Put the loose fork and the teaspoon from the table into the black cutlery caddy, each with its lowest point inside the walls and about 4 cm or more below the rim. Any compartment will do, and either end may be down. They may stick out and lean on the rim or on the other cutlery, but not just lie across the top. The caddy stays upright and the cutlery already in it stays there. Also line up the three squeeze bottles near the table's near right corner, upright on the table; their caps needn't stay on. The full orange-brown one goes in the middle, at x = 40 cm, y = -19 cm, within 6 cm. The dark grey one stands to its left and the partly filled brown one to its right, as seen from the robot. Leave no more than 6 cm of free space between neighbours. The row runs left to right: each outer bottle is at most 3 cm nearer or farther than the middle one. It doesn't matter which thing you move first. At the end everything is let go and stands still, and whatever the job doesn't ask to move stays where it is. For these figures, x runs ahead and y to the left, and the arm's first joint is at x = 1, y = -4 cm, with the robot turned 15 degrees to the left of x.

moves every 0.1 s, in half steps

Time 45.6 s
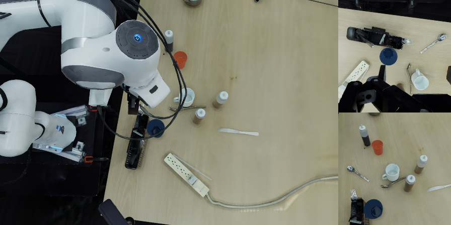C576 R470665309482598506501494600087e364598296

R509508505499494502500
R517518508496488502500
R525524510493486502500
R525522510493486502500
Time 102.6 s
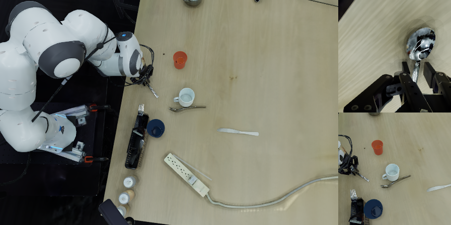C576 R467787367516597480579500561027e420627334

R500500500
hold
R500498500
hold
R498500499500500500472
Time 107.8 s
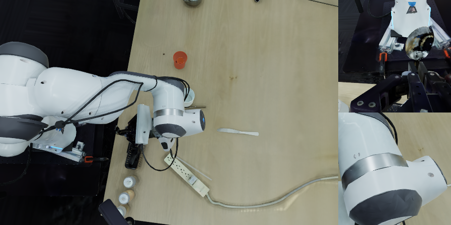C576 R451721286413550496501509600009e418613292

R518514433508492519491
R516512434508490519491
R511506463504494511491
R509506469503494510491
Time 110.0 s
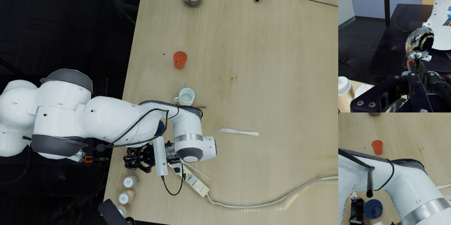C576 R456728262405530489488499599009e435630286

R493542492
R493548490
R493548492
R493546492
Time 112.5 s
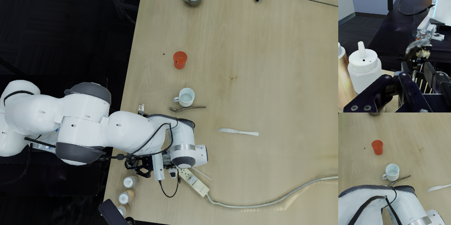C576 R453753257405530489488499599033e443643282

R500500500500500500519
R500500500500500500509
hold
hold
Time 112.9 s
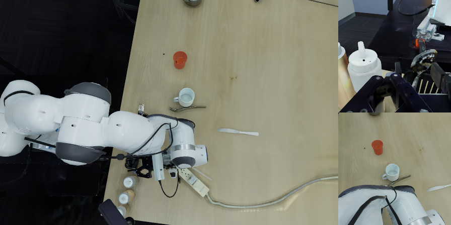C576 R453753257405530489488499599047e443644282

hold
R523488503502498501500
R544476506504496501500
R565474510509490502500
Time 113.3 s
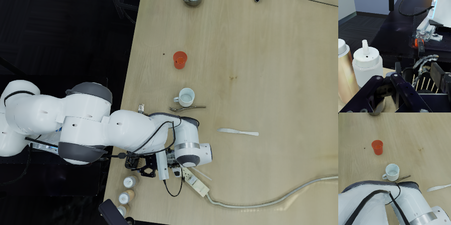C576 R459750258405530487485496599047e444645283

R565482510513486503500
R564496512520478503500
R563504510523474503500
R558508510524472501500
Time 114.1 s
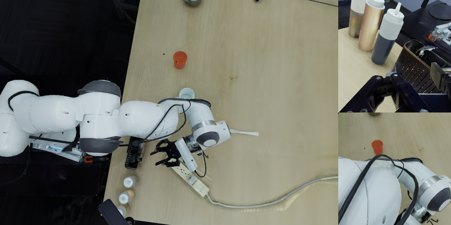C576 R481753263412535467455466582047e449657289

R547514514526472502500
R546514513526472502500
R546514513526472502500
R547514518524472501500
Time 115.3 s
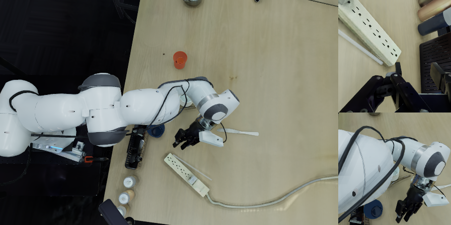C576 R510761278439559447426433509047e450661296

R538502532527472501500
R537502534527472501500
R534502534526472502500
R530504536524472501500
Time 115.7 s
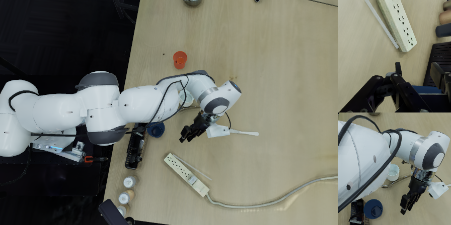C576 R518761285449569449429433480047e450658296

R529506538524472501500
R528506539527472501500
R525506540527472501500
R525510540527472501500
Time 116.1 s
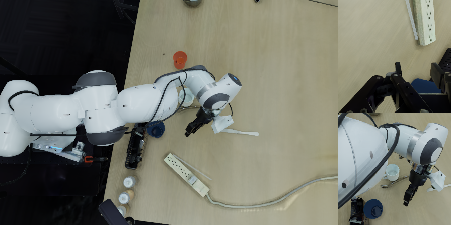C576 R524763294458578454436439454047e449656296

R524510541526472502500
R524512541526472502500
R523512543526474502500
R521514544527474501500
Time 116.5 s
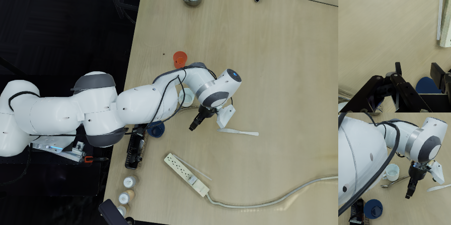C576 R528765302465585461447447434047e449656295

R521514544527472501500
R520514546526472502500
R519514547526474502500
R521516549529474502500
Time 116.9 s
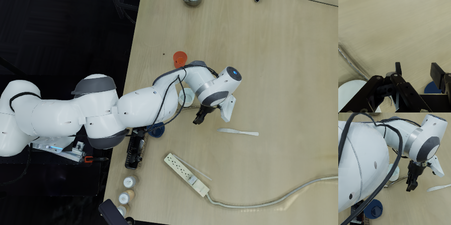C576 R533768313471592473465463414047e449658293

R520514546529472502500
R519514545526472502500
R519516547526474502500
R517514546524476501500
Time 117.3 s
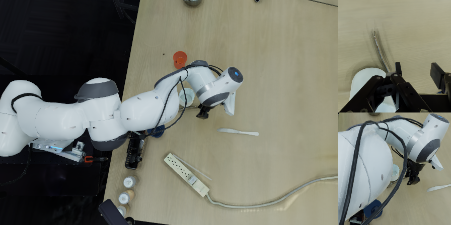C576 R537771322474595485484481403047e450661292

R516512535522480501500
R511508529517482501500
R505506519510490500500
R505504516507492500500
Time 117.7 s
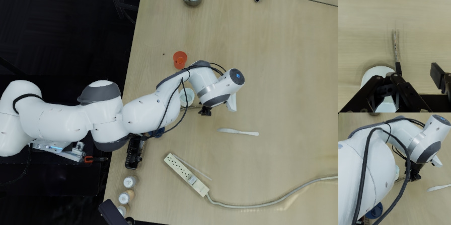C576 R539773327475596492494490401047e451665292

R505504516509492502500
R507506518509492502500
R506506515509492502500
R505504516509492502500e503522492
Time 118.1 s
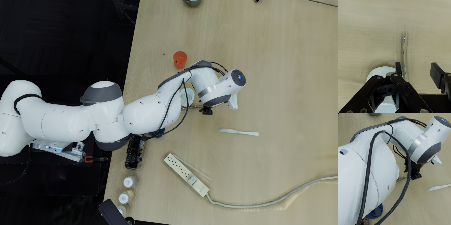C576 R540774331474597497500497400047e452668292

R505502516509492502500e502522491
R505504509506492499500
R502502507
R501498506
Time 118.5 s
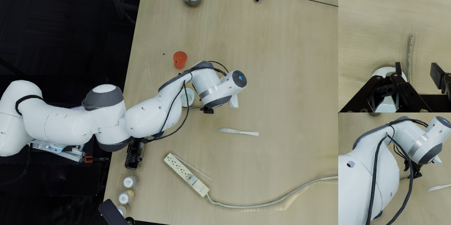C576 R541774332474597499503500400047e452670291

hold
hold
hold
hold
hold
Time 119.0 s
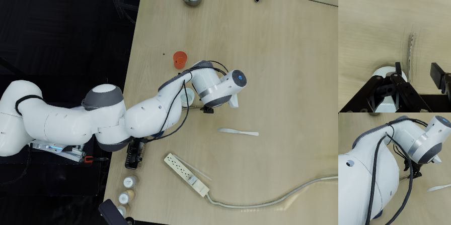C576 R540774332474597499504500400047e452671291

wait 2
R503520502
R506534505500502500500
R508536506
R506528505
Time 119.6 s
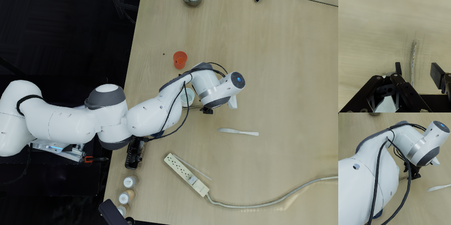C576 R541780333474597499503500400047e452675293

R504516501
R503520500500502500500e502520494
R502520501e500522493
R502518501
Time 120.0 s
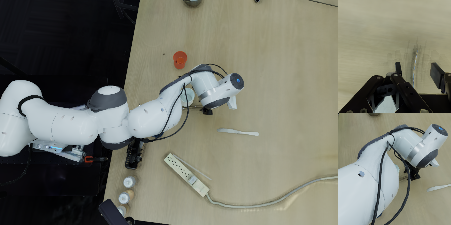C576 R541784333474597499502500400047e452678293

R502512501
R503512502
R500510503
R500508500500500500460
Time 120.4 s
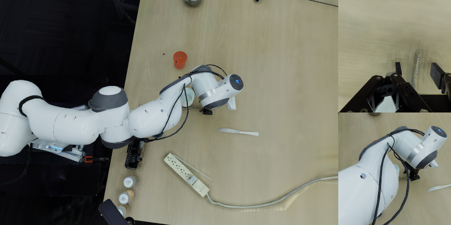C576 R541786333474597499502500400045e452680294

R501504498500500500460
R501504498500500500460
R500504500500500500466
R502502501501500498476
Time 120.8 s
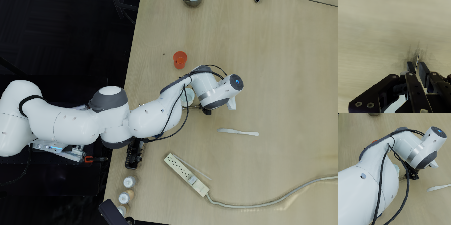C576 R542786333475597499502500400009e452680294

R502502501500500500486
R498502499500500500495
R498500499
hold
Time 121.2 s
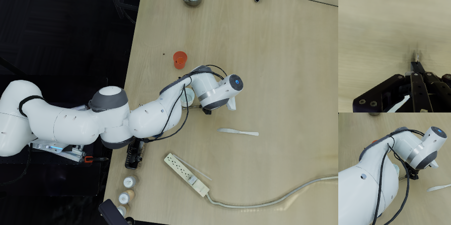C576 R542786333475597499502500400002e452680293

hold
R498476499
R497450498498502499498
R492428491494506495498
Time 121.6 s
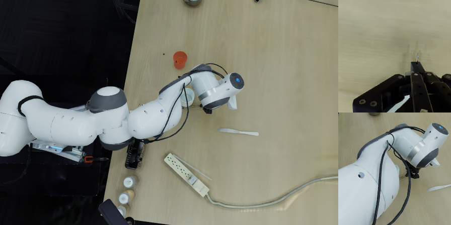C576 R542780333476597499500499400002e452675291

R484426485492510494498
R479438481492512491498
R479440479490514490498
R476440476486516489498
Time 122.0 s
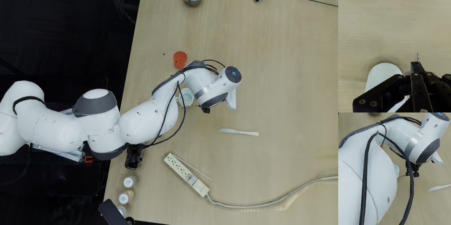C576 R538766329482598494491492401002e449659284

R473438476484518488498
R471442472484518485498
R472444468484520485498
R470444467484520485498
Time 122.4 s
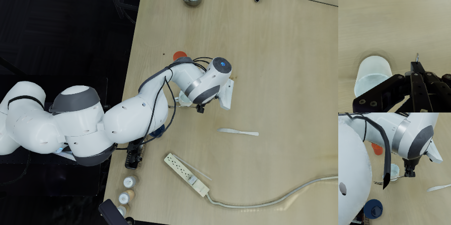C576 R533754323490598484475482405002e442643280

R472442471484520485498
R470442470484520485498
R470444470484520485498
R473444469484520485498
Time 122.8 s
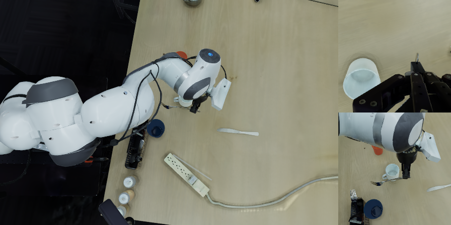C576 R528742316498596473459474412002e434630281

R473444469482520484498
R473442469482520484498
R470444470484520485498
R469444468484520485498
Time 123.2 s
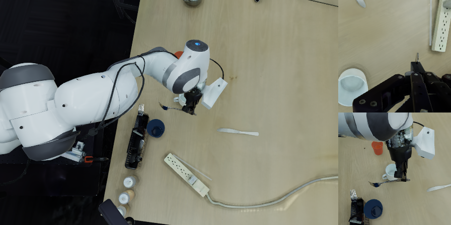C576 R522730310504592461444469423002e424619284

R467446467483522487498
R464446468481522485498
R462448468481522483498
R457452467481522483498
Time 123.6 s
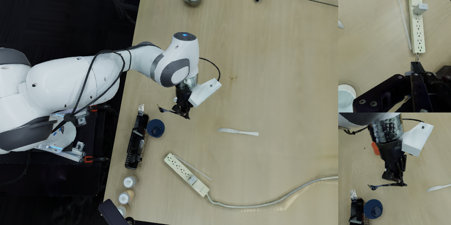C576 R515720303507585448429467438002e414611289

R453456466481524483498
R453460466481526483498
R450464467479524481498
R447468467479524481498
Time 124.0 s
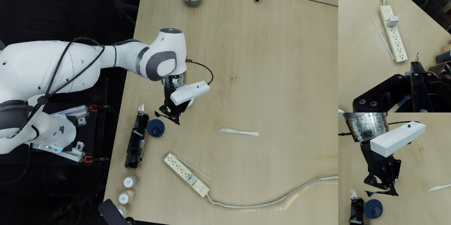C576 R505712296507576435415470457002e405605295

R444470467479524481498
R443476469479524481498
R440480469479524481498
R439488471481524483498
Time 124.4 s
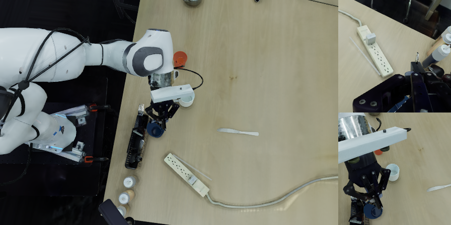C576 R492707290503564423405477477002e397602299

R439490471481524483498
R438494472481524483498
R437498474479522484498
R436502476481522485498
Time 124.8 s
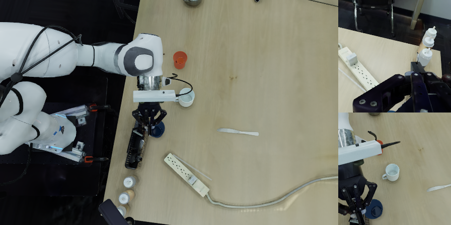C576 R479707284496553415401487497002e393601302

R437506477482522484498
R464502488490512490498
R467502490492510491498
R466500489490512490498
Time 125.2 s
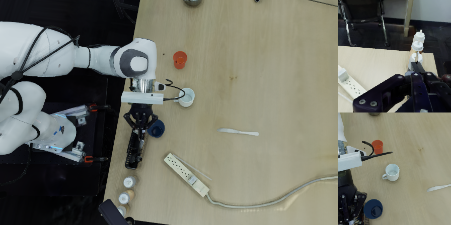C576 R470708280491546411400496508002e392601302

R455508486490514493498
R477504497495508496498
R484500498495506496498
R482500497494506495498
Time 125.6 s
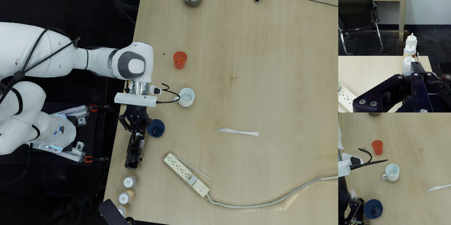C576 R465709278488542410401500513002e392601302

R478504496495508496498
R484504495496506495498
R487502497498506496498
R485502496497506498498
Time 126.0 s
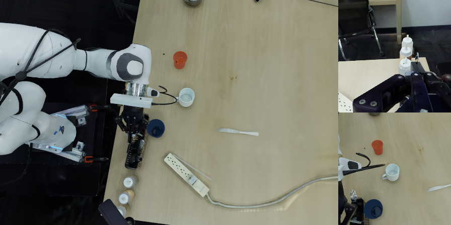C576 R462710277486540409401503517002e392601302

R485500496497506498498
R486502499497506498498
R490502500
hold
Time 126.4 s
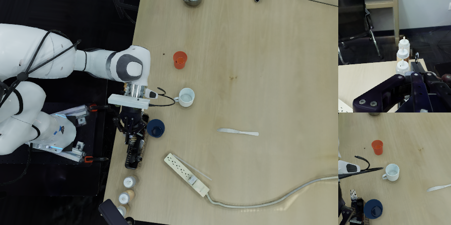C576 R459711276484538409402505519002e393601302

hold
hold
hold
hold
hold
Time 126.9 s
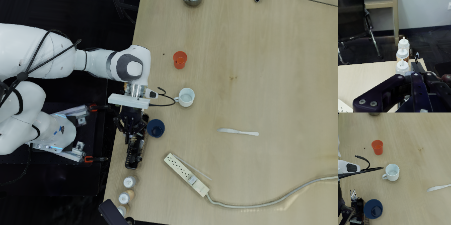C576 R459710277484538409402505520002e393602302

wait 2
R502514501
R502528504
R505546504
R506550502
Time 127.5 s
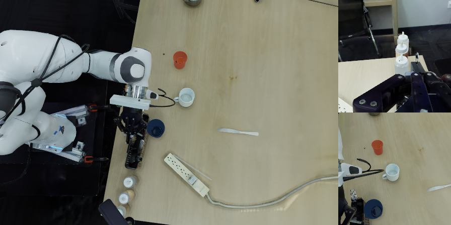C576 R459717277483538409402505520002e399604300

R506550502
R505548504
R506548505
R506550505
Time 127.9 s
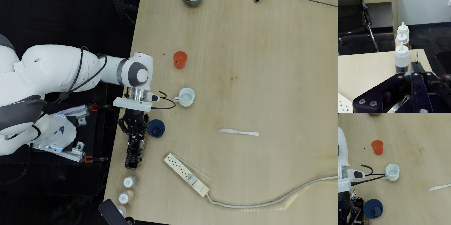C576 R459727278483538409402505520002e410608296

R505546504
R505538504
R505530504
R504516501
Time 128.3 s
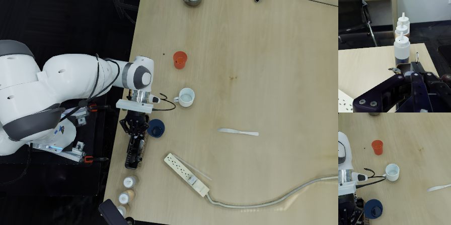C576 R460734279483538409402505520002e418613294

R503514500
R504514501
R503520502
R504518501
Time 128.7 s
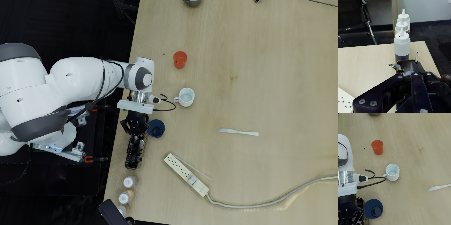C576 R460737279483538409402505520002e421615293

R503514500
R503514502
R502514501
R503508500
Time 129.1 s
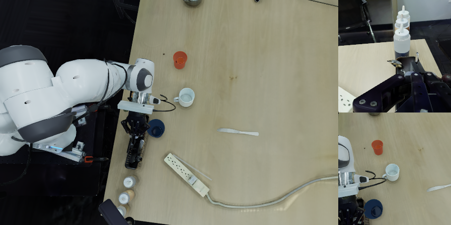C576 R460740280483538409402505520002e423617293

R504502498
hold
hold
hold
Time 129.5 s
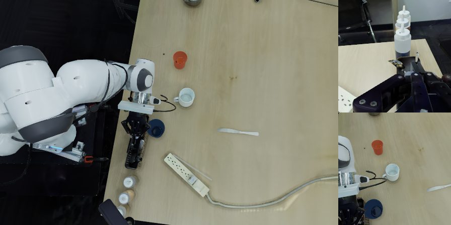C576 R460740279483538409402505520002e423617293

hold
R500500500498500499532
R500500500498500499532
R500500503500500500529
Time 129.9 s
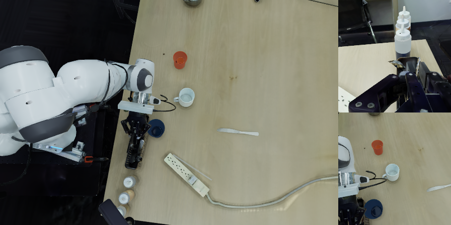C576 R460740279483537409402505520018e423617293

R500500503500500500519
R502500501500500500510
hold
hold
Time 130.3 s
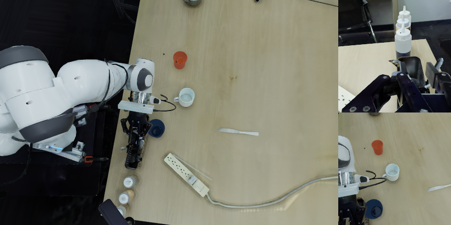C576 R460740280484538409402505520033e423617293

hold
R500492513
R503482525
R506470545
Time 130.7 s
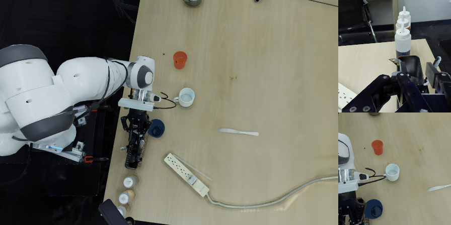C576 R461738283484538409402506520033e423617294

R510462553
R510458556
R508458555
R507460553
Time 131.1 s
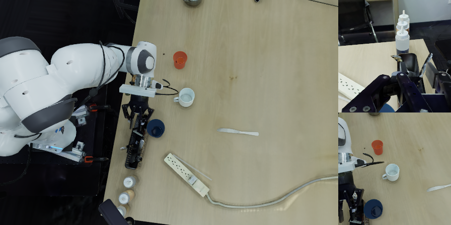C576 R463730294484538409402506520033e422616298

R507462556
R504476534
R500492510
R498504493
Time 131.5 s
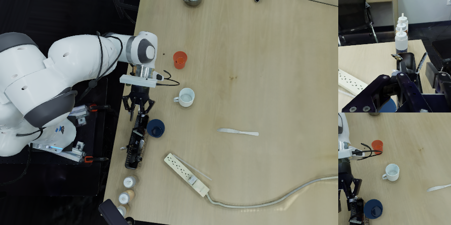C576 R464726301484537409402505520033e421616301

R500504497
hold
hold
hold
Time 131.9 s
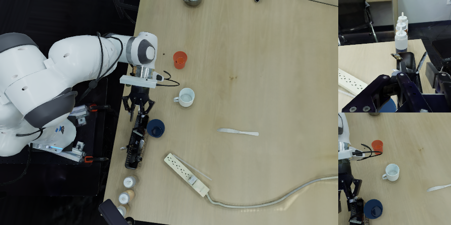C576 R464726300484537409402505520033e421616300

hold
hold
hold
hold
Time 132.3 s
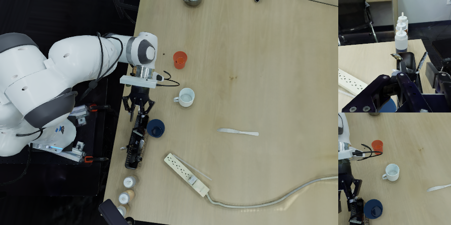C576 R464726300483537409402505520033e421616300

hold
hold
hold
hold
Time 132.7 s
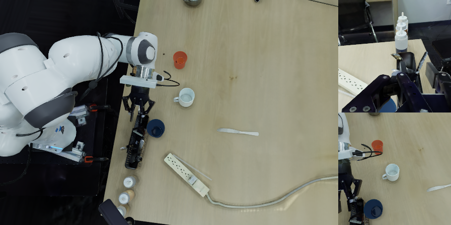C576 R464726300483537409402505520033e421616300

hold
hold
hold
hold
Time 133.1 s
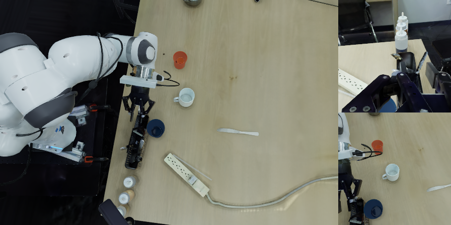C576 R464726300483537409402505520033e421616300

done
